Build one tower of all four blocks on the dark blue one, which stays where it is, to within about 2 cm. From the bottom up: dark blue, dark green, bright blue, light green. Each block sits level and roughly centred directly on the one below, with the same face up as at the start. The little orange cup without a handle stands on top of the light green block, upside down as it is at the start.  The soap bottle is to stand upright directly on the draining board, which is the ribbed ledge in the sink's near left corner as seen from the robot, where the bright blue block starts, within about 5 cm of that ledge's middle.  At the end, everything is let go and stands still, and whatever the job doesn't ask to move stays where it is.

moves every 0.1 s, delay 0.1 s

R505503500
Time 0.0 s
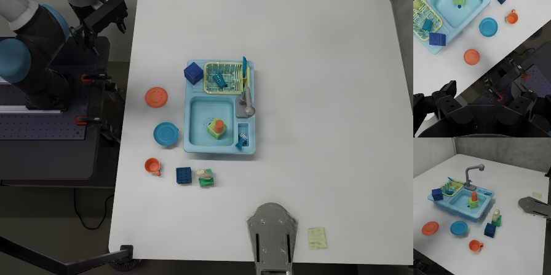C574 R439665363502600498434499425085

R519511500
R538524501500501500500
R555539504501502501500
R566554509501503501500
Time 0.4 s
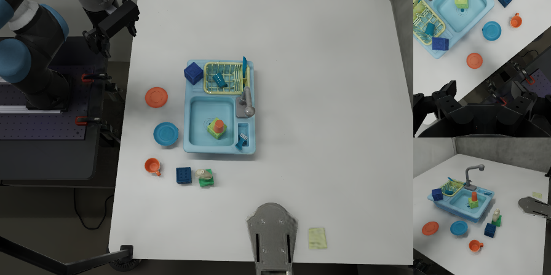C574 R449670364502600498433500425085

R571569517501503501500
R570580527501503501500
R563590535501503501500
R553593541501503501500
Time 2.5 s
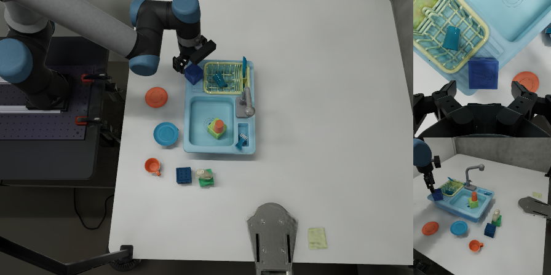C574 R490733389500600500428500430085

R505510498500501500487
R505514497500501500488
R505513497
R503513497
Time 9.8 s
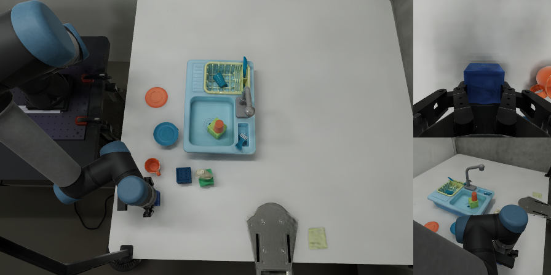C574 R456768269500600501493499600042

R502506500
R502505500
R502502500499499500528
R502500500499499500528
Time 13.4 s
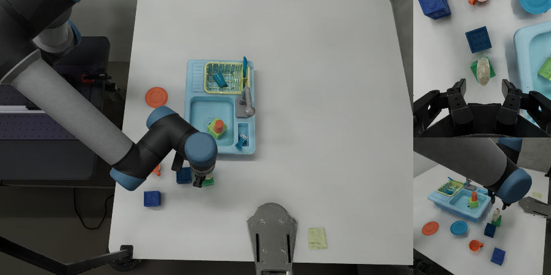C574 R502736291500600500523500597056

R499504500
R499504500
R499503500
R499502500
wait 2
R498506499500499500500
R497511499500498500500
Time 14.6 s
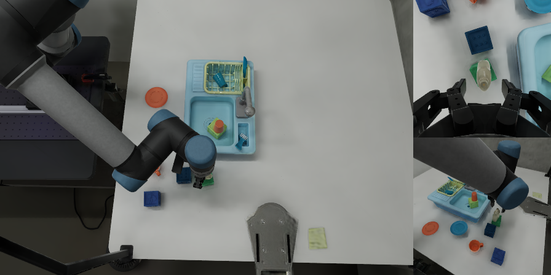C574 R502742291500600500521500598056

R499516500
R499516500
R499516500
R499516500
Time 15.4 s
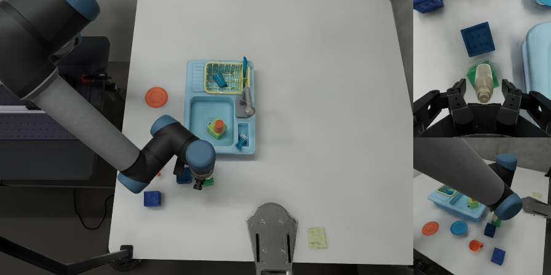C574 R502752291500600500521500598055

R499503500500500500460
R499502500500500500461
R500501500500500500475
R500501500500500500475
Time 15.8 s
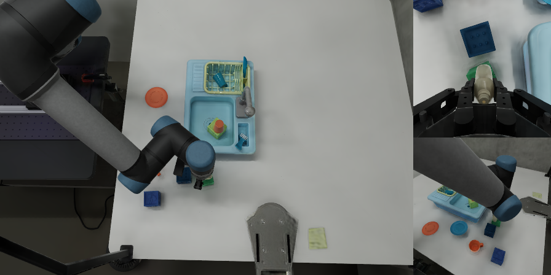C574 R502753291500600500521500598025

R500495500500500500475
R500488500
R500474500
R501464499
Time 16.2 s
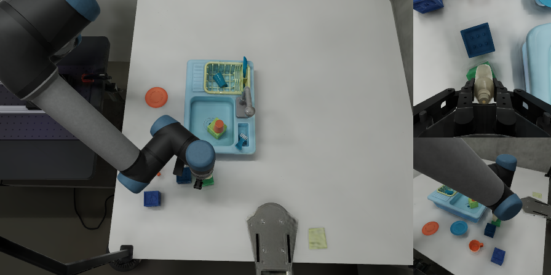C574 R501751291499600501521500598025

R500453500
R499449501
R493448509499492499490
R489451515499484499490
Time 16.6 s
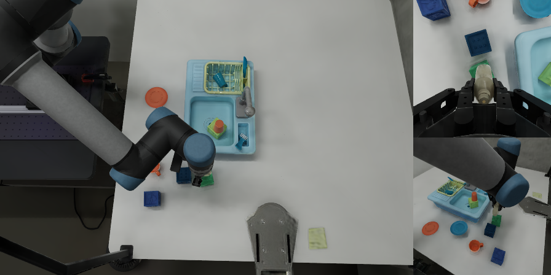C574 R500737292499600501520499598025

R483455523499478499490
R481459526500478500490
R477462531500478500490
R477464532500478500490
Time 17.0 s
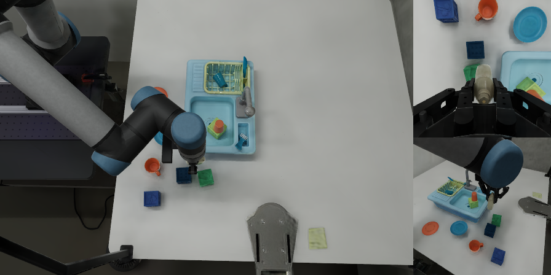C574 R494722300499600501495499600025

R476466533499478499490
R476467533499478499490
R478472530499478499490
R480476526500478500490
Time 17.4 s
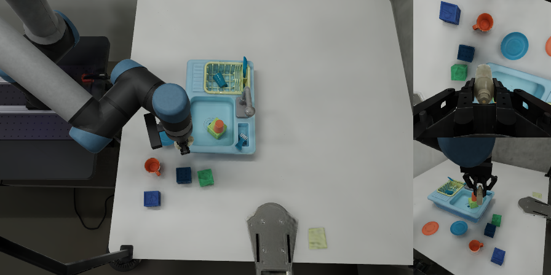C574 R485711311500600500468500595025

R489486515500486500490
R495492507500494500490
R500497502
R500498502
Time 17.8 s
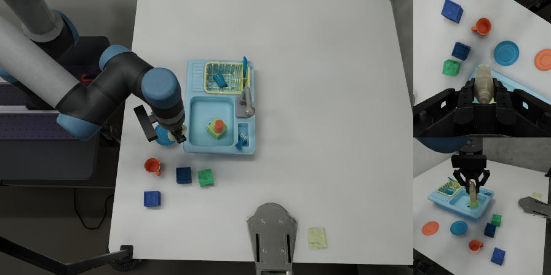C574 R481706316500600500453500589025

R500498502
R500498501
R500498501
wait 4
R504504508500495500490
R517515532500484500490
R531530565500469500490
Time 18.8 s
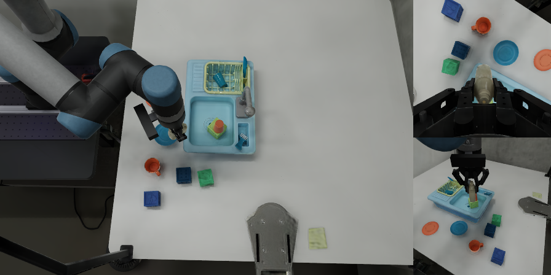C574 R482707318500600500450500586025

R538545596500456500490
R534553617500448500490
R524556626500445501490
R511553621500449501490
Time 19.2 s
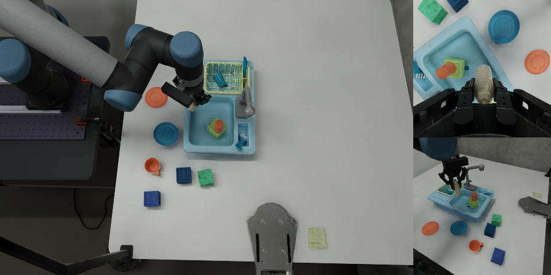C574 R494722353501600500412500547025

R500545601500458501490
R495530565500473500490
R497515529500488500490
R499506506
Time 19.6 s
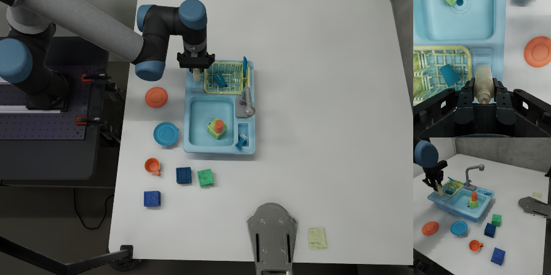C574 R495735386500600500400500501025

R500504500
R500503500
R500503500
hold
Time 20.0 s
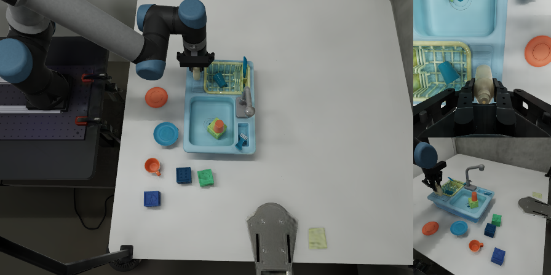C574 R494736387500600500400500500025

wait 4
R500503500
R500505500
R500507500
R499507501
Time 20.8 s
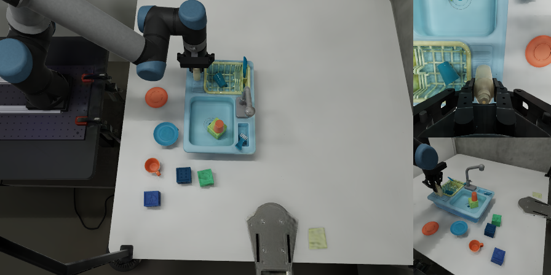C574 R495737387500600500400500500025

R499508501
R499508500
R499507500
R499506500
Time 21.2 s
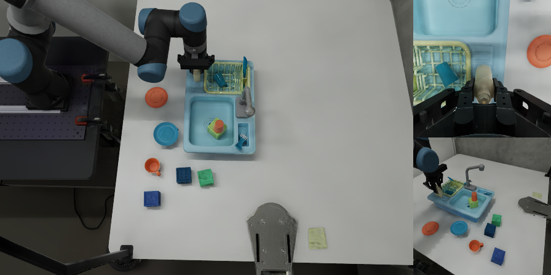C574 R495739387500600500400500500025

R499504500
R499504500
R498503500500500501531
R498502500500500501531
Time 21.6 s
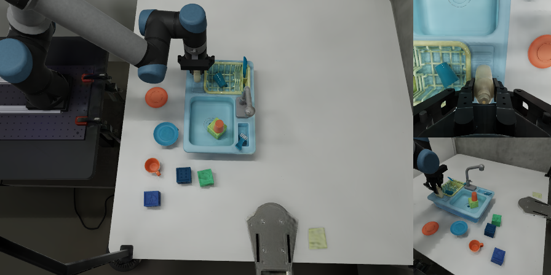C574 R495741387501600500400501500025

R498502500500500501531
R499502500500500500522
R499495500500500500516
R499486500500500500506
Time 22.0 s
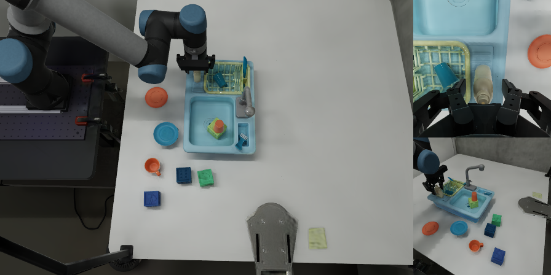C574 R495741387500600500400500500057

R500469500500500500505
R501457500
R499449487500508499500
R496448475500516499500
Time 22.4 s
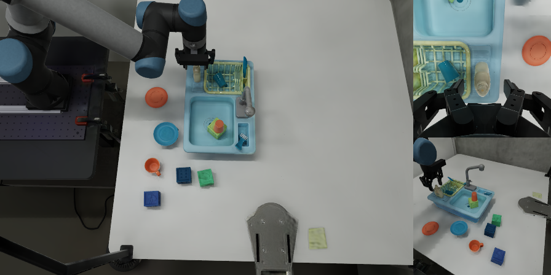C574 R494731387499600500400499501062

R495457466500522499500
R495466467500522499500
R498481479500514499500
R500489491500506499500
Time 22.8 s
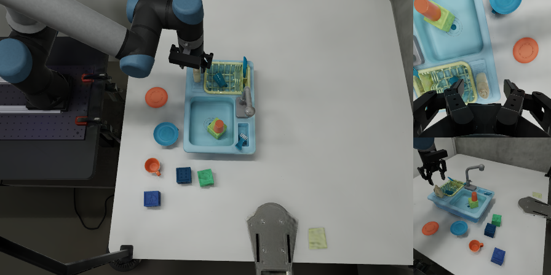C574 R492718376499600500403499525062

R501495499
R501496499
R501496499
R501497500
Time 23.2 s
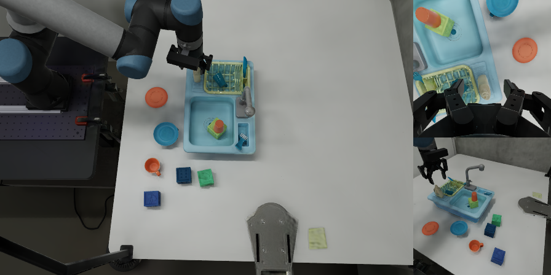C574 R492717375500600500404500528062

R500498500
hold
hold
hold
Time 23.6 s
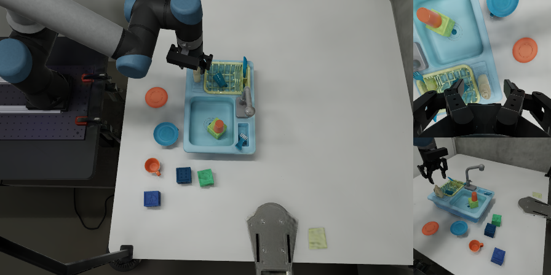C574 R492716375500600500404500528062

hold
R507503492500504500500
R524512471500515500500
R544525442500530500500
R555538418500541501500
R554545409500544501500
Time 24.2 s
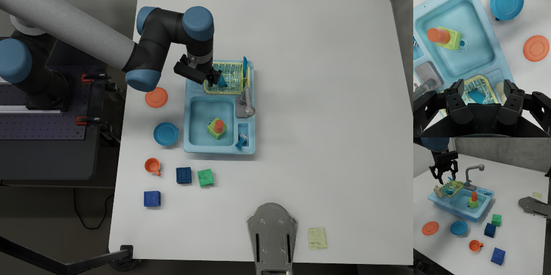C574 R502721362501600500413500550062

R542544416500539501500
R526534441500527500500
R510518471500512500500
R502508493
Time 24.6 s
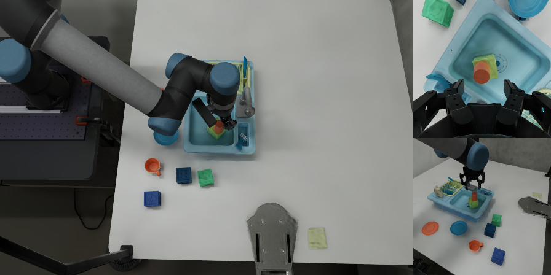C574 R517734335500600500442500582062

R500503500
R500503500
R500504500
R499504500
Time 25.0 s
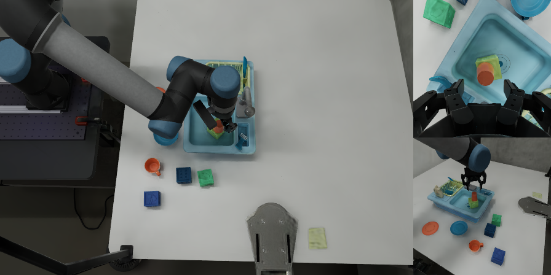C574 R517735334501600500443500582062

R500503500
hold
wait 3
R498505501
R497510501
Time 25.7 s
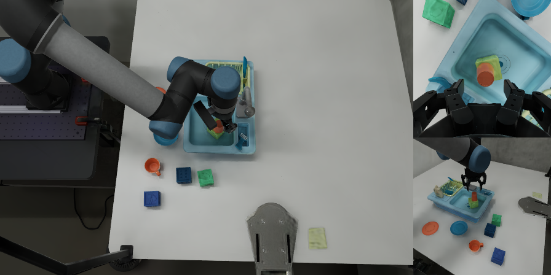C574 R517735334500600500443500582062

R497514501
R498515501
R499515501
R499515501
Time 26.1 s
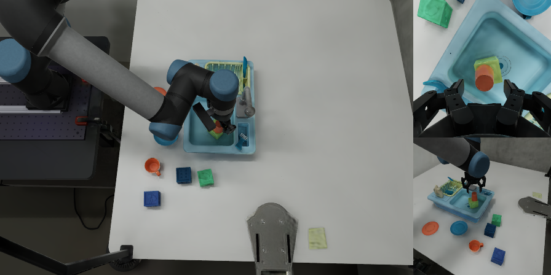C574 R517740335500600500443500582062

R499515500
R499515501
R499513501
R499512501
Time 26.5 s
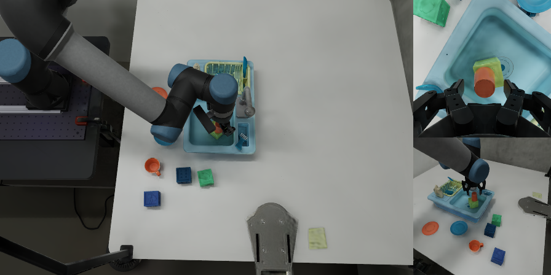C574 R517745335500600500443500582062

R499509500500501500460
R499507500500501500460
R499503501500500501460
R499501501500500501460
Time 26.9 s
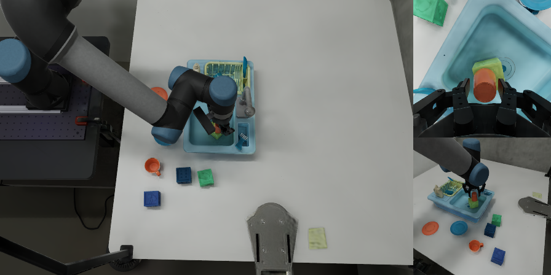C574 R517748335500600500444500583040

R499500501500500500466
R499500500500500500465
R500493500500500500465
R500484500
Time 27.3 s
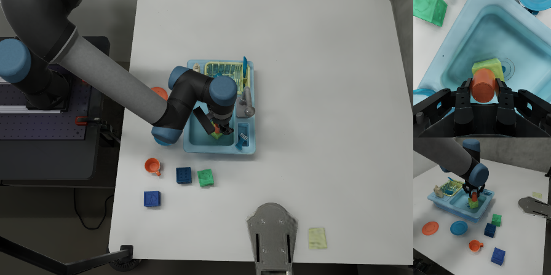C574 R516748335500600500444500583035

R500468498
R500455495
R498455483500506499490
R496463472500511499490
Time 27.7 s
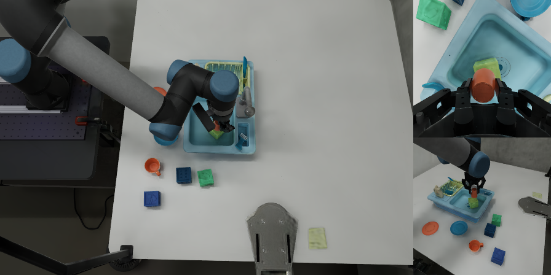C574 R516737334499600500444499583035

R496479477500510499490
R499488490500504499490
R501495499
R502495499
